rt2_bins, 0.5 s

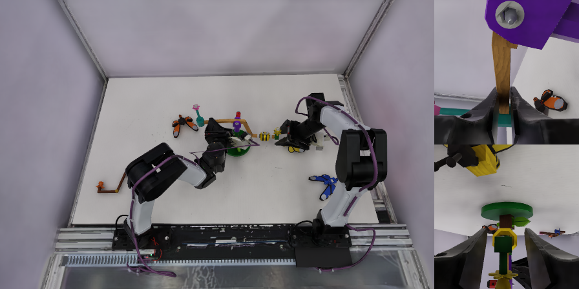R 355 -199 79, 7 43 -90, -99 16 1, 46. L 393 52 147, 99 -13 -1, -5 -25 -97, 12. Camera -150 17 968, 48 2 -88, -1 -100 -3

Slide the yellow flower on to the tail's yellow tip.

0 128 128 128 128 128 128 118 128 128 128 128 128 129 255
